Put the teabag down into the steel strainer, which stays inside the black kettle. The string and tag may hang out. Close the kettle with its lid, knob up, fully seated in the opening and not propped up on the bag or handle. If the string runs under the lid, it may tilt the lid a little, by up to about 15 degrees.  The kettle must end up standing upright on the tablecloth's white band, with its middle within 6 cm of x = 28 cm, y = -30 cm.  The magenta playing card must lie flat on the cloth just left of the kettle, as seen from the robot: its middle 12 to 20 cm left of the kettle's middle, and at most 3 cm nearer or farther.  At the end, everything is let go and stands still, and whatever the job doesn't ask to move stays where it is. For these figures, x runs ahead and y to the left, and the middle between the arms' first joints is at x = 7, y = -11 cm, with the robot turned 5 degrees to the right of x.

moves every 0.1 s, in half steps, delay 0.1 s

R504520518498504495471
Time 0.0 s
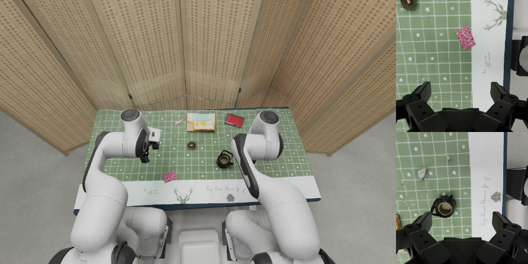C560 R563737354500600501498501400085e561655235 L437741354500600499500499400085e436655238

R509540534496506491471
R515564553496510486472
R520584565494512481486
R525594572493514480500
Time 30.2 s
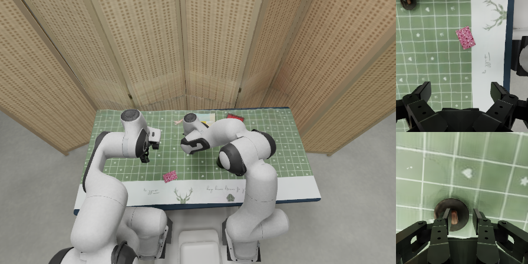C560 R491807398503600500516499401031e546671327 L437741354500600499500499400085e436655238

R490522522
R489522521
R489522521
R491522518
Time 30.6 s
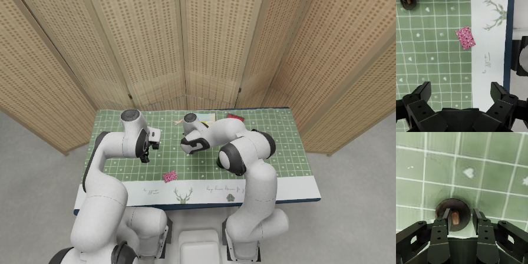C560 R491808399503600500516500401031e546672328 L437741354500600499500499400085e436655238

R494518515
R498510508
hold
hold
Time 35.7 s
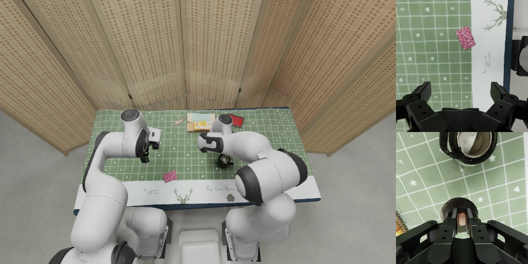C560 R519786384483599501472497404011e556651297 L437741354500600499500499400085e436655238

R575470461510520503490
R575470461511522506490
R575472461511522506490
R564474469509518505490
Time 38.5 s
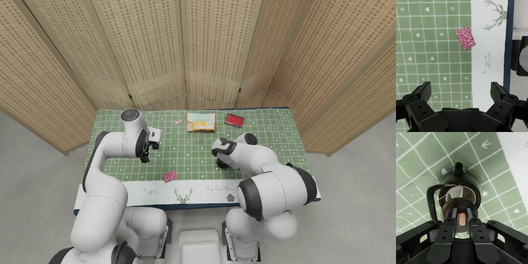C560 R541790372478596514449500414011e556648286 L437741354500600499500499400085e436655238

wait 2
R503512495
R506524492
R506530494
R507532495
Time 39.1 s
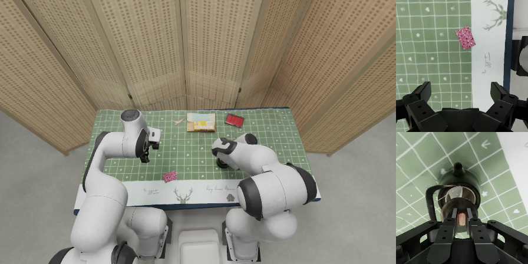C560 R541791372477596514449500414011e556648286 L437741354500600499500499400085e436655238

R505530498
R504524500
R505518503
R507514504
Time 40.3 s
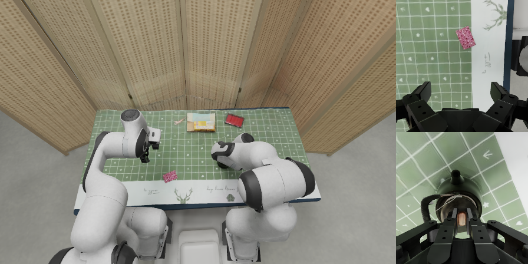C560 R543796371485598509450500413011e558649292 L437741354500600499500499400085e436655238

R500520496488504480490
R499522497487504482490
R497526496484502483490
R496528495486502483490
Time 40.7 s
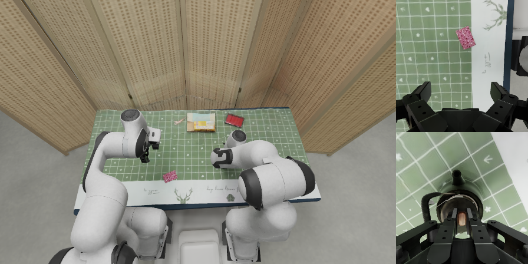C560 R543796371496600505450502414011e558650293 L437741354500600499500499400085e436655238

R497528494488502489490
R498530492492502494490
R499530493493502496490
R500530491493502496490
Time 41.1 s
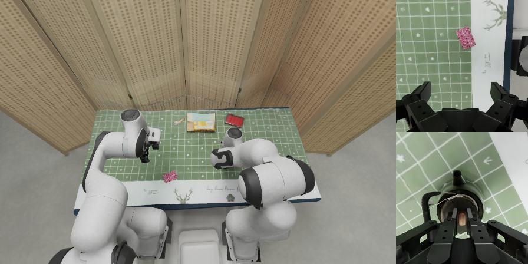C560 R543796372500600502450502414011e558650293 L437741354500600499500499400085e436655238

R500530491493502496490
R500530491493502496490
R500530491493502496490
R500530491493502496490
R499530493493502496490
R499530493493502496490
R500514496503502495490
R501498498513502493490
R501496498526502489490
R501496494536502488490
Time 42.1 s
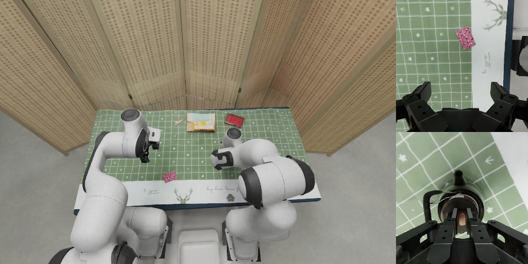C560 R543796373502600505450505414011e558650294 L437741354500600499500499400085e436655238

R500498484532504490490
R497500476526504494490
R500500475515502497490
R503502474507502499490
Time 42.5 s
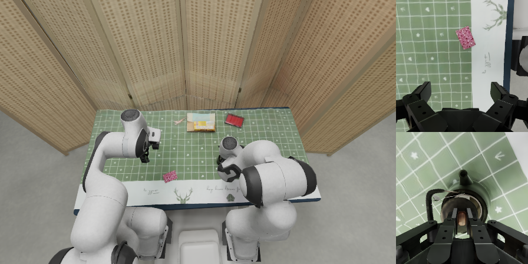C560 R542796373508598520450521416011e559650294 L437741354500600499500499400085e436655238

R503502474
R502504471499502502490
R501504469495502502490
R502506467491502504490
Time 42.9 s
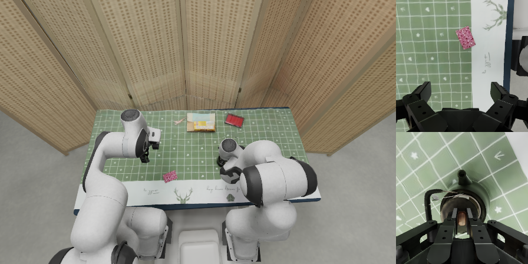C560 R542796373508597521450522416011e559650294 L437741354500600499500499400085e436655238

R500508466486500504490
R500510466483500502490
R500514466478500502490
R498516465477498501490
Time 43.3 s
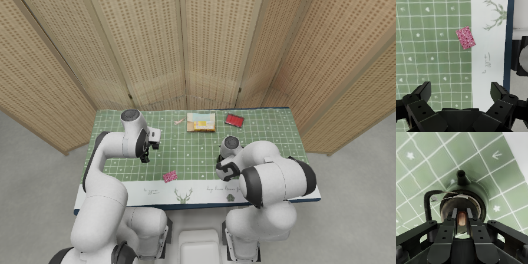C560 R542796373504598517449517416011e559650293 L437741354500600499500499400085e436655238

R500520466474498502490
R499524468474498502490
R500528470474500502490
R501532478476500503490
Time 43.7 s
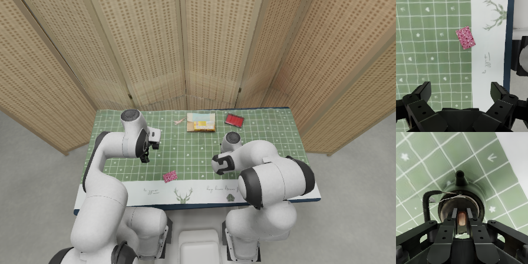C560 R542796372502600509449509414011e558650293 L437741354500600499500499400085e436655238

R500532479481500501490
R500532479484500500490
R501532478487500500490
R499532477488500501490
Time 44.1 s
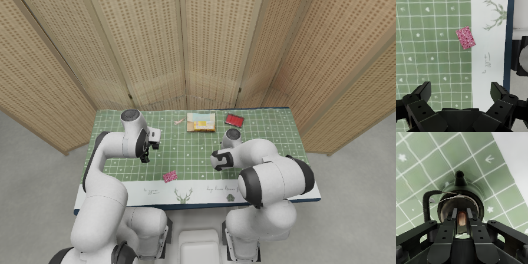C560 R542796372502600504449504414011e558650294 L437741354500600499500499400085e436655238

R500532479488500501490
R501530478490500502490
R501530478490500502490
R501530478491500500490
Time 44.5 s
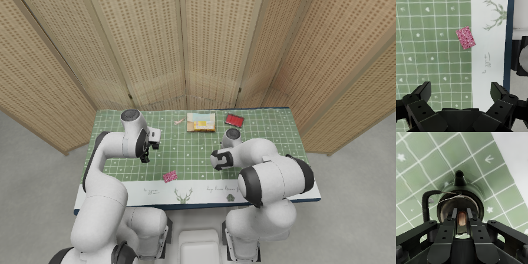C560 R542797373501600504449504414011e558650294 L437741354500600499500499400085e436655238

R501530478491502500490
R501530478491502500490
R501532478487502500490
R499536477485502499490
R499540477483502498490
R498544474483502498490
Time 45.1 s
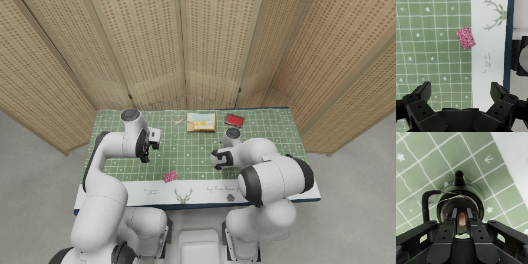C560 R542797373501600502449503414011e558650295 L437741354500600499500499400085e436655238

R498546474483502498490
R498548474483502498490
R498546474483500498490
R498546474485500499490
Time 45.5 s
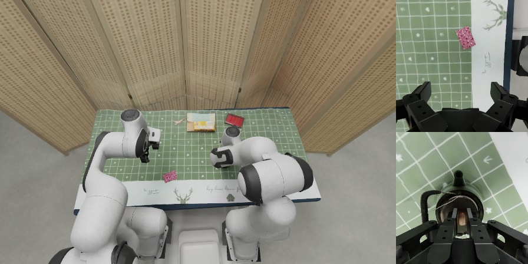C560 R542798373502600499449500414011e558651296 L437741354500600499500499400085e436655238

R498544474488500498490
R498544474488500498490
R498542474489500499490
R498542474489500499490
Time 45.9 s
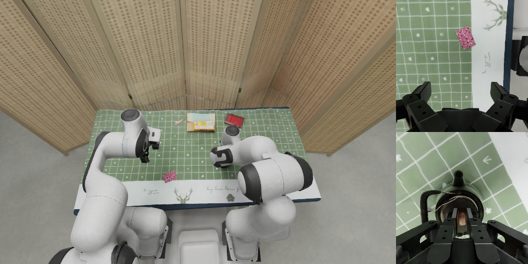C560 R542798373502600498449499414011e558651297 L437741354500600499500499400085e436655238

R498542474489500499490
R498542474489500499490
R500540475489500499490
R500538475489500499490
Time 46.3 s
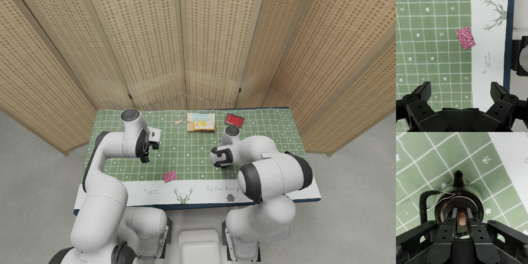C560 R542798372502600498449499414011e558651297 L437741354500600499500499400085e436655238

R500538475489500499490
R500538475489500499490
R500538475489500499490
R500538475489500499490
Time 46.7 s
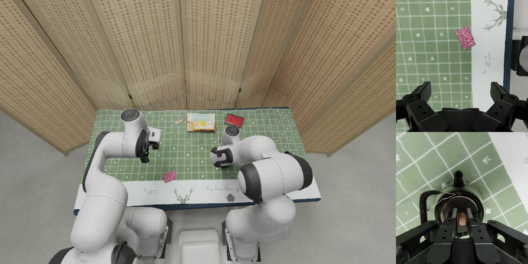C560 R542798372502600498449499414011e558651297 L437741354500600499500499400085e436655238

R500538475489500499490
R500538475489500499490
R500538475489500499490
R500538475489500499490
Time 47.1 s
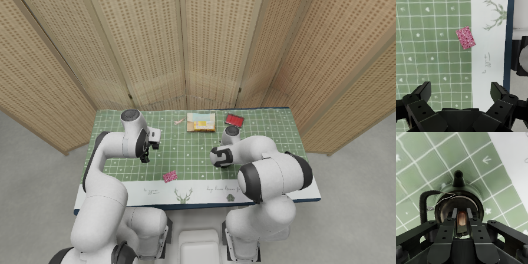C560 R542798372502600498449499414011e558651297 L437741354500600499500499400085e436655238

R500538475489500499490
R500538475489500499490
R500538475489500499490
R500538475489500499490
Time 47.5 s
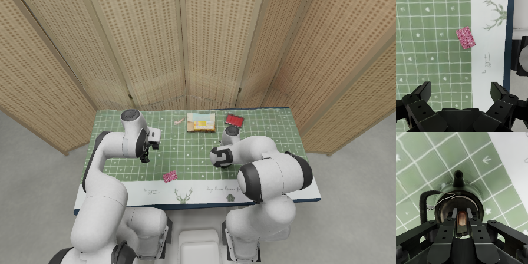C560 R542798372502600498449499414011e558651297 L437741354500600499500499400085e436655238

R500538475489500499490
R500538475489500499490
R500538475489500499490
R500538475489500499490
R500538475489500499490
R500538475489500499490
R500538475489500499490
R500538475489500499490
R500538475489500499490
R500538475489500499490
R500538475489500499490
R500538475489500499490
R500538475489500499490
R500538475489500499490
R500538475489500499490
R500538475489500499490
R500538475489500499490
R500538475489500499490
R500538475489500499490
R500538475489500499490
R500538475489500499490
R500538475489500499490
R500538475489500499490
R500538475489500499490
R500538475489500499490
R500538475489500499490
R500538475489500499490
R500538475489500499490
R500538475489500499490
R500538475489500499490
R499520488496500495514
R500500500499500493513
R500484500499500493513
R501468498498502495506
